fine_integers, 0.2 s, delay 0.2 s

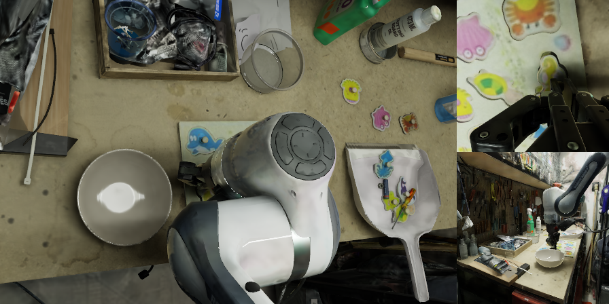R 494 -132 30, -3 -17 -99, 21 96 -17, 11. Camera 444 203 715, 13 -48 -87, -6 -88 48
49393,-13170,3028,-3321,-30983,2667,1097

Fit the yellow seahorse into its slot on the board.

49200,-12241,2714,-3313,-30906,2845,0
